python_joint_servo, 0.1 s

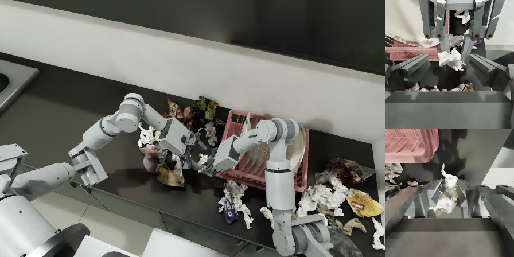R joints 147 -114 -80 -70 9 110 123, 393 67 151, -2 43 -90, -100 -2 1, 29. L joints 49 84 -64 -107 -50 95 18, 406 91 177, 7 -61 -79, -100 -6 -4, 72. Camera 15 -10 981, 53 18 -83, 33 -94 0
right.servo_j([2.562, -1.987, -1.400, -1.220, 0.156, 1.926, 2.150])
right.gripper.move(0.029)
left.servo_j([0.848, 1.471, -1.119, -1.866, -0.875, 1.654, 0.308])
left.gripper.move(0.072)

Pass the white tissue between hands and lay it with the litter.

right.servo_j([2.562, -1.984, -1.403, -1.220, 0.153, 1.929, 2.148])
right.gripper.move(0.000)
left.servo_j([0.851, 1.476, -1.116, -1.858, -0.870, 1.647, 0.312])
left.gripper.move(0.074)
